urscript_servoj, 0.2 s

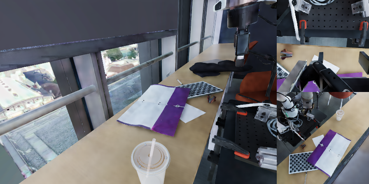R joints 2 -30 2 -153 -2 116 0, 333 18 285, -13 -4 -99, -8 100 -3, 62. Camera 325 586 414, 58 -70 -42, -80 -60 -9
servoj([0.0388, -0.5315, 0.0380, -2.6768, -0.0305, 2.0272, 0.0038])
rq_move(68)

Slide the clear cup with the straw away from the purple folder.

servoj([0.0945, -0.4502, 0.0907, -2.7013, -0.0429, 2.1777, -0.0210])
rq_move(99)
